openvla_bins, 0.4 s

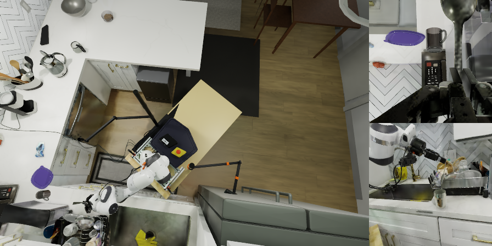R -756 602 1404, -84 10 53, -7 95 -29, 10. Camera 1781, 0 -28 -96

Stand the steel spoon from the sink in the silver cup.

125 127 129 129 127 128 0
